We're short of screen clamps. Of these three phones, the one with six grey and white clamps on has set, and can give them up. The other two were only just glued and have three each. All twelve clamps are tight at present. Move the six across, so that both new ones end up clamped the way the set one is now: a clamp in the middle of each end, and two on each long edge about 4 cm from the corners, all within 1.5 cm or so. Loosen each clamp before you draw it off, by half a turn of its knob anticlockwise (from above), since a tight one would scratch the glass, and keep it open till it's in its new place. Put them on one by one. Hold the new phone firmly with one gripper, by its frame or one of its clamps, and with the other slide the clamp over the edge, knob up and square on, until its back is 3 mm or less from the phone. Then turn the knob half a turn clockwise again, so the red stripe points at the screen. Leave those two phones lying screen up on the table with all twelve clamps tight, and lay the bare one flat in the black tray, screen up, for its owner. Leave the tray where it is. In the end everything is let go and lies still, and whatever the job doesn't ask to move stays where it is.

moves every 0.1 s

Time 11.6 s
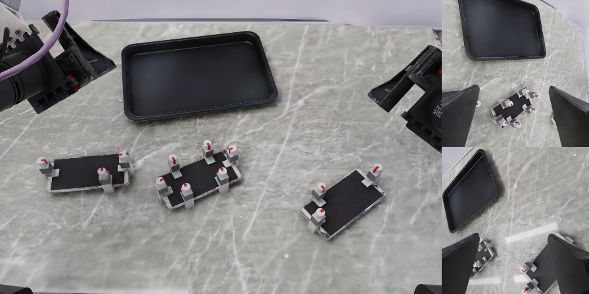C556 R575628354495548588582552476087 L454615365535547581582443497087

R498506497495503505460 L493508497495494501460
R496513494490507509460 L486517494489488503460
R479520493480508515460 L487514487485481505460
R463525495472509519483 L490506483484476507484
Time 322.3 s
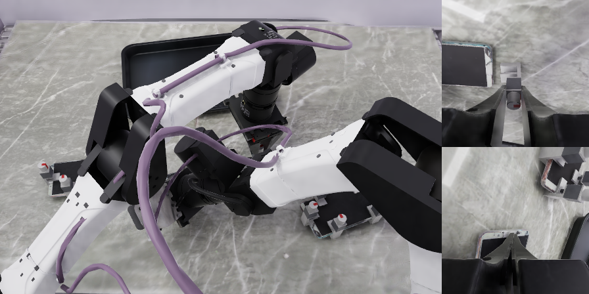C556 R483675345426564519458434562000 L524666365496599509592500539018

R510491494497500495532 L497446504510497490490
R515480492496500494532 L491434503511494488490
R519461496495507496527 L470431505509487490490
R521449500494513498500 L450437507506481493490
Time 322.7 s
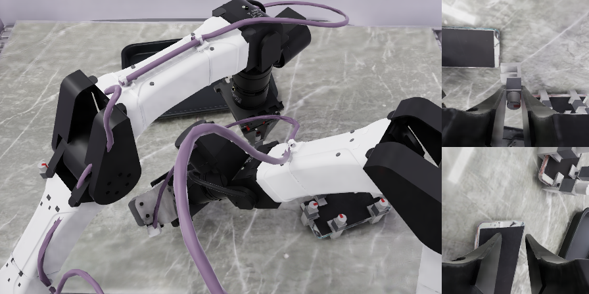C556 R485670344428567518457437564032 L521653363502599515591492541017

R511443508492527503500 L430451512503474495490
R503444512490538506500 L414463516501469498490
R491466508485550508500 L404479512498465500490
R484488500481557509500 L403486507497464501490
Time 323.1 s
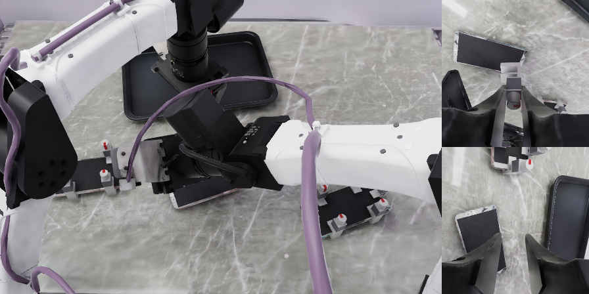C556 R485651347434565538487441580032 L494640368500599516573489567017

R478503495480562513500 L403493503496463501490
R477514496480566515500 L403495502496461501490
R478517500483569520500 L403498504497460501490
R478511503488570524500 L404500505498458501490
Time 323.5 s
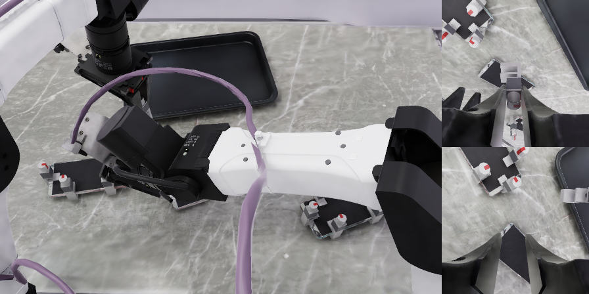C556 R475652343452565559542458580032 L464639371494599510542493591017

R474506504494569530500 L406508503497459501490
R473505505498567534500 L407515500496459501490
R470511504501558534500 L417519496495464502490
R469518503504550532500 L427520495496469502490
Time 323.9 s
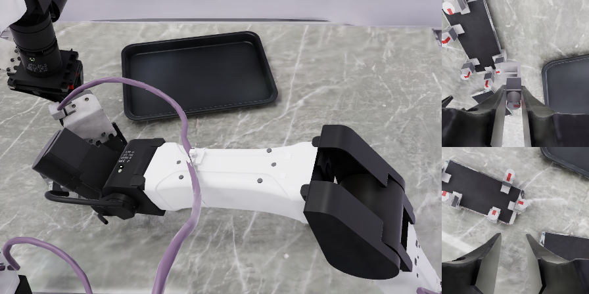C556 R461654342474556579589482542032 L435643372491600501502499600017

R476527502504536523500 L452514496498479502490
R483532500505526515500 L471511497499487502490
R496527501504516507500 L487508498500494502490
R502518502504511502500 L492507499500497502490
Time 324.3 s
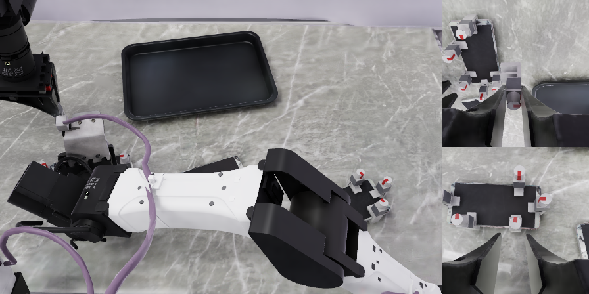C556 R454663340485552584598497519032 L426645371491600499489500599017

R504508503504506500500 L493507498
R503503503504504499500 L493506498
R502504502503503498500 L494506498
R502504502503502498500 L494506497
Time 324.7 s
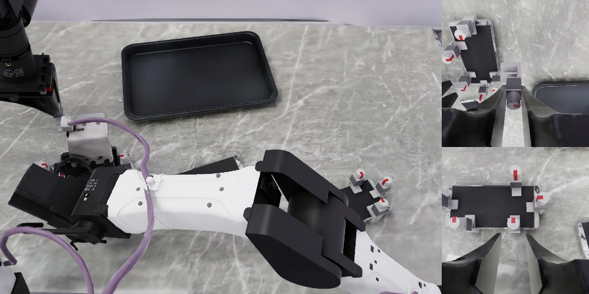C556 R455663341487551585599500516032 L426646371491600499489500599017

R502505502503502497500 L495504498
R503506502503501497500 L495502499
R502506501503501497500 L496499500
R501505500502500497500 L496499500
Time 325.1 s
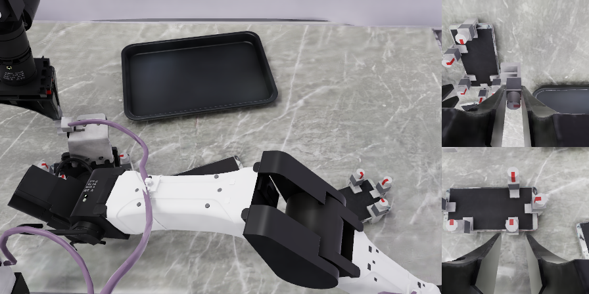C556 R455663341489549586599498514032 L426647371490599499488500599017

R501504500 L498499499
L499498499
hold
R500498501 L501498500
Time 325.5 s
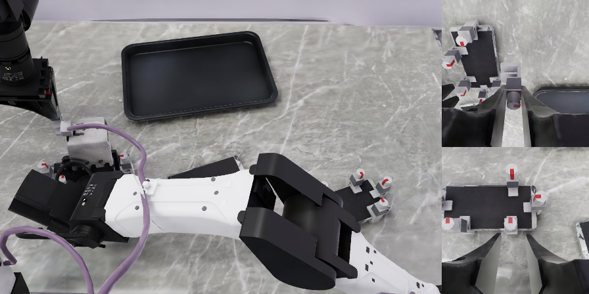C556 R455664341489549587599496514032 L425647371489599498487500599017

L501498500
L501498500
L501498500
L501498500
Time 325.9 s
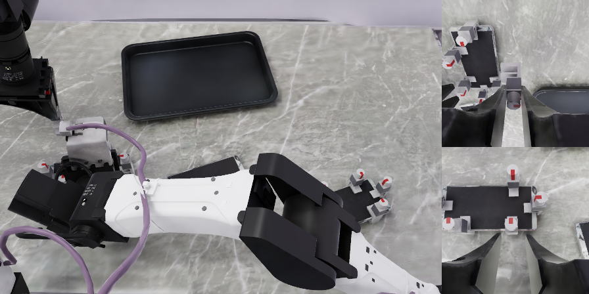C556 R455664341489549587599496515032 L425647371489599498487500599017

L501498500
L501498500
R497503503500500502500 L500502504502500500490
R493506507500499503500 L500506509504500500490
R494513511500499502500 L500515509504500500490
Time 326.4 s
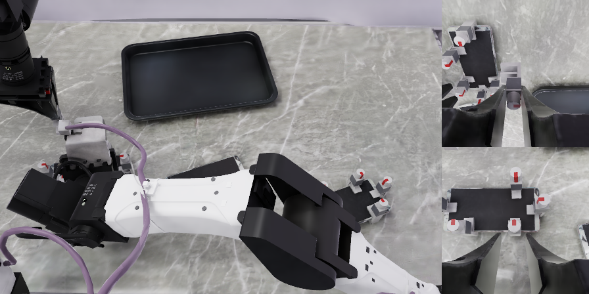C556 R454664341487547587599498515032 L425647371489599500487499599017

R496521512500499500500 L500522508
R500526512 L500528505
R504528512498501496500 L500529505
R505526510497501496500 L500530504501500499490
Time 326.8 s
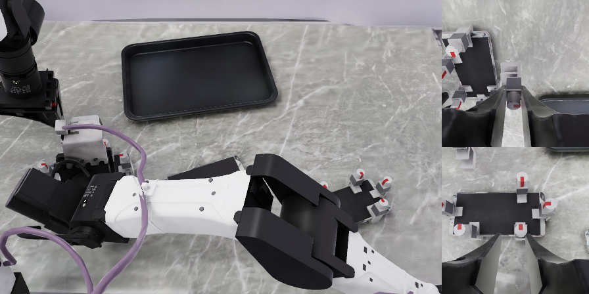C556 R452664343486545588599499516032 L425654371489599500487499599017

R506526509497501497500 L500528505
R506526509496501497500 L500525504500499499490
R506526508496501497500 L500525502
R506527508496501497500 L500521500498499499490
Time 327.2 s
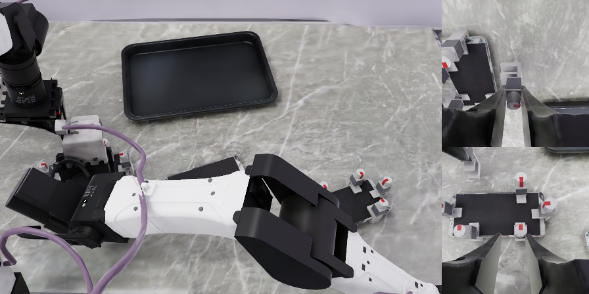C556 R452664343486545588599499516032 L425660371489599501487498599017

R506526508496501497500 L500520499
R506526507496500497500 L500516500
R506525505496500496500 L500515500497500499490
R506526504495500496500 L500513500497500499490
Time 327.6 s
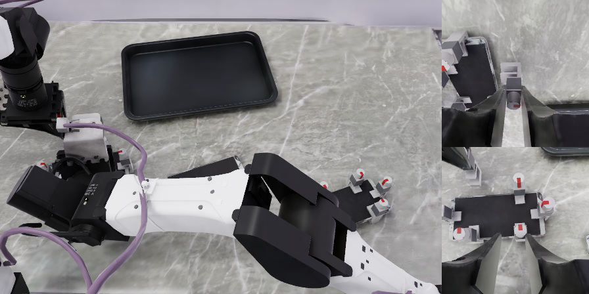C556 R452664345486543589599500515032 L425661371489599501487497599017

R507526502495499495500 L500513499497500499490
R507525502495499495500 L500513499497500499490
R507525501495499495500 L500513499497500499490
R507525501495499495500 L500512499497500499490
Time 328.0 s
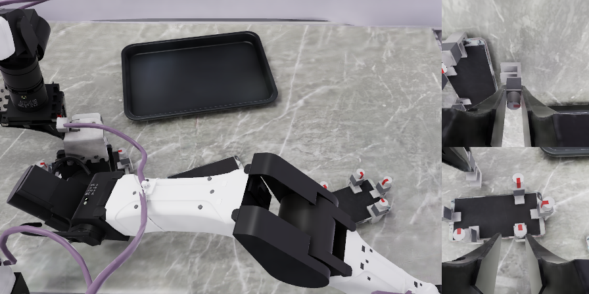C556 R452664345487543589599500515032 L425663371489599500487498599017

R507525501495499495500 L501509499
R507525501495499495500 L501504499
R507525501495499495500
R507525501495499495500
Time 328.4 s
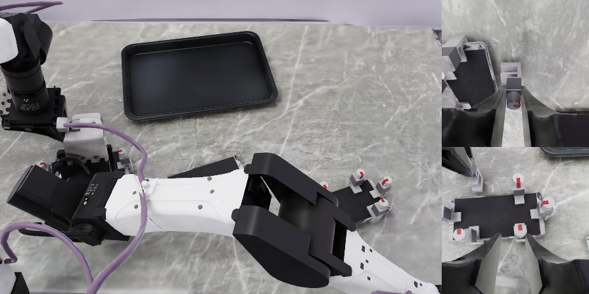C556 R452664345487543589599500515032 L425665370490599498487500599017

R507525501495499495500 L501498500
R507525501495499495500 L501498500
R507525501495499495500
R507525501495499495500
R507525500495499495500
R500500500500500500500 L500500500
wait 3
R499501498498497499500 L496500501500497500490
R498501496496494497500 L492500502499494500490
R502498499496493497500 L493500502499494500490
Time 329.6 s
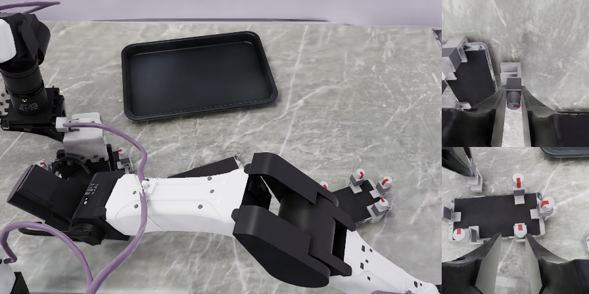C556 R452664345486543589599500515032 L424665370490600498486500599017

R506495503495493498500 L495499502499494500490
R505501503495494498500 L499499502499496500490
R504508503495495498500 L501498502
R504516505496496497500 L501498502
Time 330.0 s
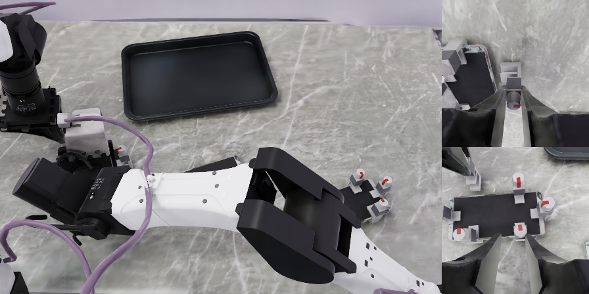C556 R452664346483545588598500520032 L423665370490600498482500598017

R505523506497497497500 L501498502
R506525506496498496500 L501498502
R506528506496499496500
R507528503495499495500
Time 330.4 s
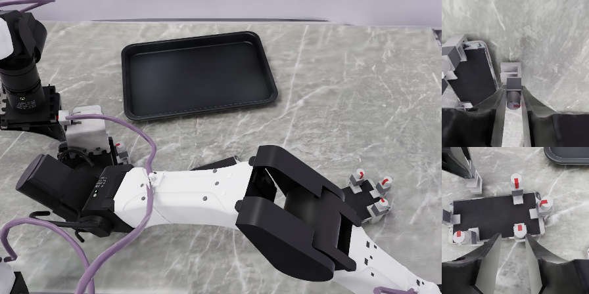C556 R451664348482543588598501520032 L423665371490599497480501598017

R507528501495499495500
R508528500495498494500
R508528499495498494500
R508528499495498494500
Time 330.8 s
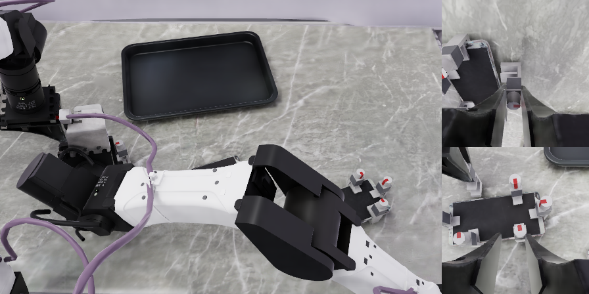C556 R451664349481543588598501520032 L423665371490599497480501598017

R508528498494498494500
R508528498494498494500
R508528498494498494500
R508528498494498494500
R508528498494498494500
R508528498494498494500
R508528498494498494500
R508528498494498494500
R500500500500500500500 L500500500
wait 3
R497498498499497499509
R495493497498495498509
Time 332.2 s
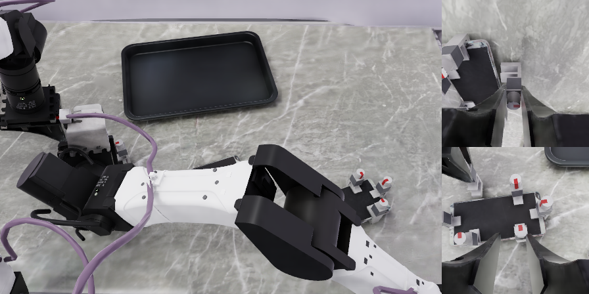C556 R450664349480543588598502521037 L423665371490599497480501598017

R497491498497491497508
R502489499497489495500
R507490501496489494500
R513491503496491495500
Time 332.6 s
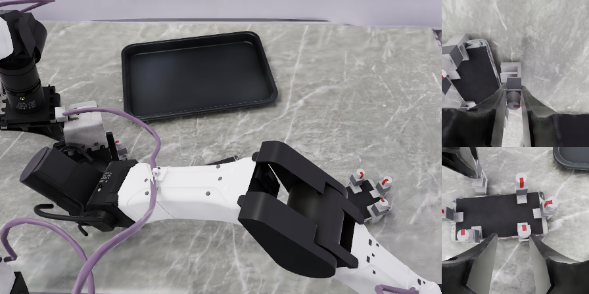C556 R450664349476545586596500527042 L423665371490599497480501598017

R513491502497494496500
R512491502498496496500
R511491502499498496500
R511491501500499496500
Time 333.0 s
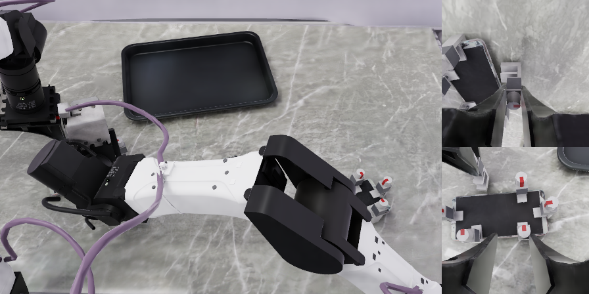C556 R451664350471548583595500532042 L423665371490599497480501598017

R511491501500500496500
R511491500500500497500
R510491501500501497500
R506488500
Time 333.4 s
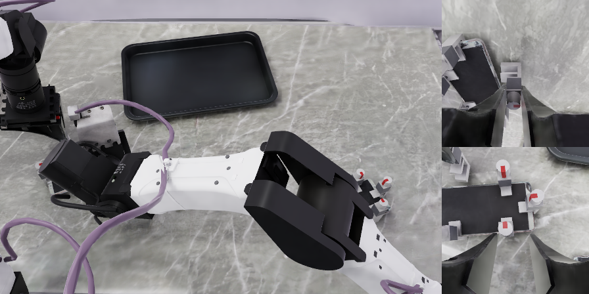C556 R456668351477552582595493531042 L423665371490599497480501598017

R492475496503499504500
R486472494504498507500
R487472496503499507500
R488475497503499507500
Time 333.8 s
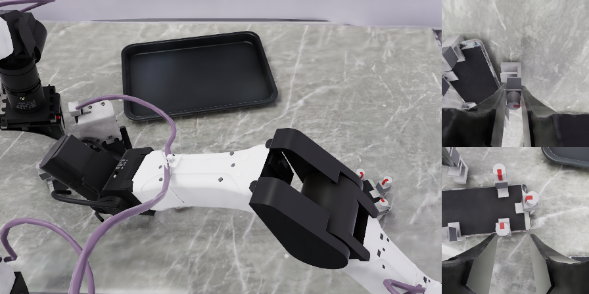C556 R456665351476552582595494532042 L423665371490599497480501598017

R489482497503500506500
R493493498502500503500
R496500501
R499503503
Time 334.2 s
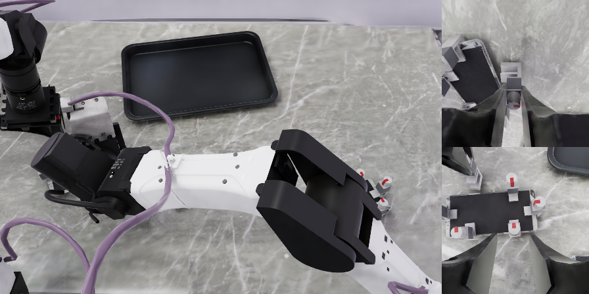C556 R454661350473549583594497533042 L423665371490599497480501598017

R500503504
R500505503
R501506502
R501507501
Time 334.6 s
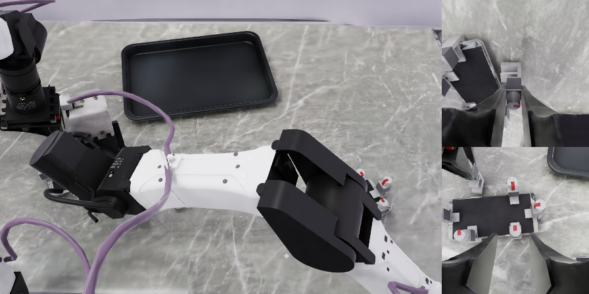C556 R454660350473548583595498532042 L423665371490599497480501598018

R501507501
R501508500
R501508500
R501508500
R497510500500498501500 L493499499500490500490
R493513500501495502500 L485499498500481500490
R495523500500493501500 L487500498500480499490
